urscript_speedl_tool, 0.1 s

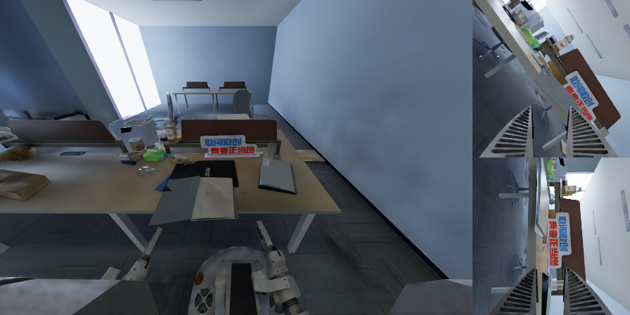R 104 593 328, -25 1 97, 0 -100 1, 45. L -377 646 325, 4 0 100, 57 -82 -2, 59. Base. Camera 636, 0 55 84, 100 0 0

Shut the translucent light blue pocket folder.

speedl(in_tool([0.000, 0.000, 0.000, 0.00, 0.00, 0.00]), a=5) # right
rq_move(161) # right
speedl(in_tool([0.026, -0.013, 0.057, 0.04, 0.04, 0.02]), a=5) # left
rq_move(129) # left
set_base([0.000, 0.000, 0.00])
